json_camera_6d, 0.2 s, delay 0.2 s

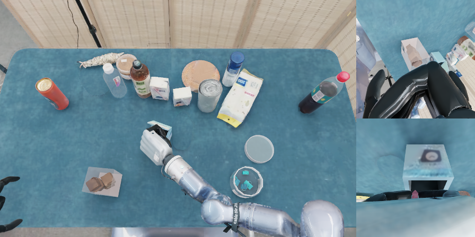R -53 60 785, 20 -14 97, -93 -34 14, 7, tips -8 101 102, -24 112 134, -27 79 86, -39 82 70, -56 79 65. L -414 211 606, 55 -5 83, -1 -100 -5, 99, tips 14 74 134, 26 160 137, 30 80 88, 41 83 68, 58 79 64. Camera 846, 0 -36 -93
{"right": {"position": [-0.053, 0.060, 0.785], "rotation": [-0.308, 0.930, 0.201, -0.930, -0.339, 0.142], "gripper": 0.007, "thumb": [-0.008, 0.101, 0.102], "index": [-0.024, 0.112, 0.134], "middle": [-0.027, 0.079, 0.086], "ring": [-0.039, 0.082, 0.070], "little": [-0.056, 0.079, 0.065]}, "left": {"position": [-0.414, 0.211, 0.606], "rotation": [-0.832, -0.019, 0.555, -0.012, -0.999, -0.052], "gripper": 0.099, "thumb": [0.014, 0.074, 0.134], "index": [0.026, 0.160, 0.137], "middle": [0.030, 0.080, 0.088], "ring": [0.041, 0.083, 0.068], "little": [0.058, 0.079, 0.064]}}

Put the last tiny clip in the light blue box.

{"right": {"position": [-0.065, 0.050, 0.788], "rotation": [-0.284, 0.927, 0.244, -0.939, -0.321, 0.127], "gripper": 0.000, "thumb": [-0.008, 0.101, 0.103], "index": [-0.024, 0.112, 0.134], "middle": [-0.027, 0.079, 0.086], "ring": [-0.039, 0.082, 0.070], "little": [-0.056, 0.079, 0.065]}, "left": {"position": [-0.414, 0.211, 0.606], "rotation": [-0.832, -0.018, 0.555, -0.013, -0.999, -0.051], "gripper": 0.101, "thumb": [0.014, 0.074, 0.134], "index": [0.026, 0.160, 0.137], "middle": [0.030, 0.080, 0.088], "ring": [0.041, 0.083, 0.068], "little": [0.058, 0.079, 0.064]}}
